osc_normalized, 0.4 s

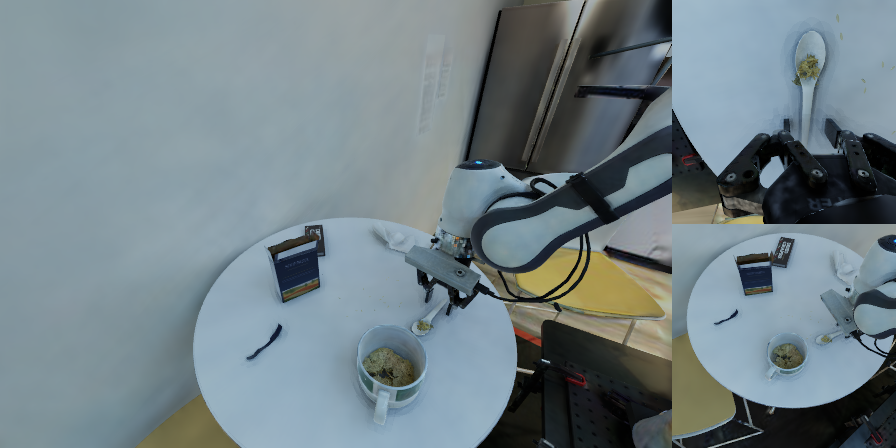R 459 -30 16, 2 7 -100, 97 -25 0, 50. Camera 427 467 532, 45 -71 -53, -86 -51 -3

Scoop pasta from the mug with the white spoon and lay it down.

[-0.009, -0.043, 0.286, 0.007, -0.002, -0.006, -1.00]
